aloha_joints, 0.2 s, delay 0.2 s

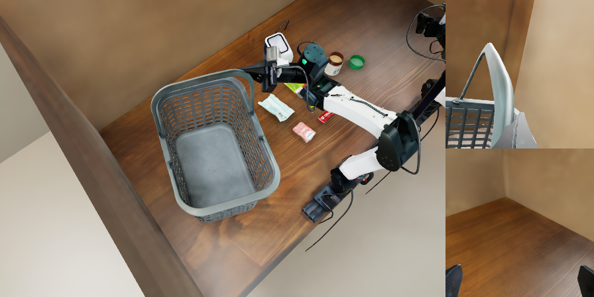R joints -41 27 19 -2 -1 0, 209 -432 243, 74 -65 -18, -66 -75 0, 95. L joints 1 74 57 26 -50 -8, 379 389 418, 62 78 11, 73 -63 27, 0. Camera -71 844 1190, 35 -30 -89, -65 -76 0
[0.011, 1.288, 1.001, 0.454, -0.867, -0.148, 0.00, -0.724, 0.467, 0.327, -0.033, -0.014, 0.004, 0.95]

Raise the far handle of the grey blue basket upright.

[0.048, 1.206, 0.945, 0.409, -0.821, -0.158, 0.00, -0.724, 0.467, 0.327, -0.033, -0.014, 0.004, 0.95]
